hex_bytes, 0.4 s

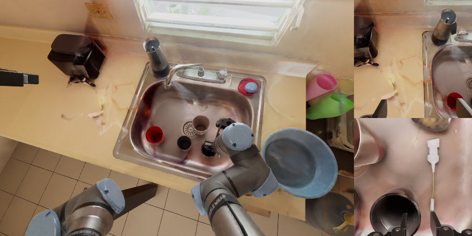R 96 724 95, -6 100 1, 97 6 -25, 32. L -393 254 209, 11 87 48, 97 1 -25, 88. Camera 823, -12 94 33, 99 12 0

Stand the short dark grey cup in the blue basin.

7FB80784C800800800FFE800800800800800800000
